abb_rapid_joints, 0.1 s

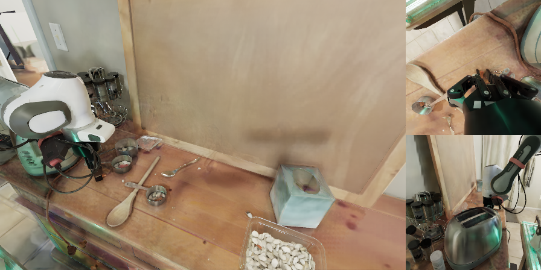R joints -9 -12 -2 -163 -1 151 15, 356 -60 16, 0 1 -100, 41 91 1, 25. Camera 78 -565 528, 75 34 -57, 44 -89 6
MoveAbsJ [-8.6,-11.9,-1.6,-163.2,-0.9,150.5,15.2], vmax, fine, tool0;
g_MoveTo 24.5;

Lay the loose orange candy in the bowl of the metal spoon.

MoveAbsJ [-9.1,-9.6,-1.7,-161.6,-1.9,151.1,14.9], vmax, fine, tool0;
g_MoveTo 24.7;
